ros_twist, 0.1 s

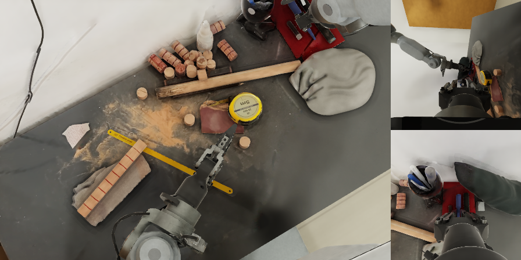R 535 -402 27, 31 -8 -95, 14 -98 13, 14. L 333 -117 150, 55 -83 -9, -8 6 -100, 33. Camera 148 42 1098, 22 -10 -97, -40 -92 0

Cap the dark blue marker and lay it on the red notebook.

right_twist: {linear: {x: 0.000, y: 0.000, z: 0.000}, angular: {x: 0.03, y: -0.01, z: -0.09}}
right_gripper: {position: 0.026}
left_twist: {linear: {x: 0.000, y: 0.000, z: 0.000}, angular: {x: 0.00, y: 0.00, z: 0.00}}
left_gripper: {position: 0.033}
